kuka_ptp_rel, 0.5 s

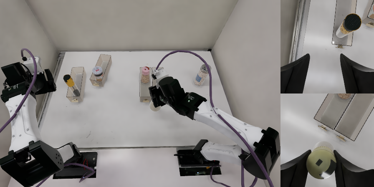R joints 43 68 53 -26 12 11, 258 -96 185, 69 37 -63, 46 -89 -1, 46. L joints 27 68 65 -39 13 11, 300 429 231, 75 14 -65, 19 -98 0, 64. Camera -131 -2 849, 52 -2 -85, -2 -100 1

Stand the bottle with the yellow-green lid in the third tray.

R: PTP_REL {A1 -1.77, A2 16.38, A3 18.56, A4 -3.95, A5 4.75, A6 4.83}
R: GRIP(28.9)
L: GRIP(64.5)
